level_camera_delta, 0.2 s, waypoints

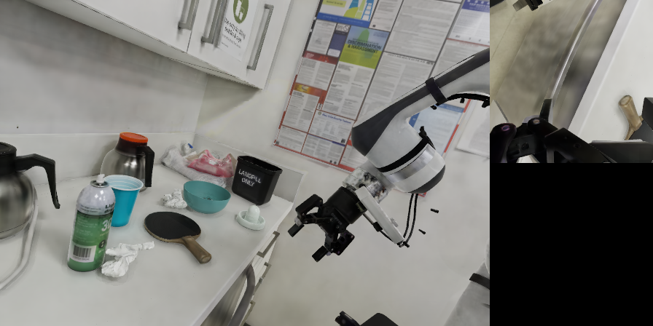R 217 277 546, -50 85 -17, -84 -52 -11, 88. Camera 407, 7 22 97, 96 -28 0

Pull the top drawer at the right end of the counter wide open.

R521519536503507509500
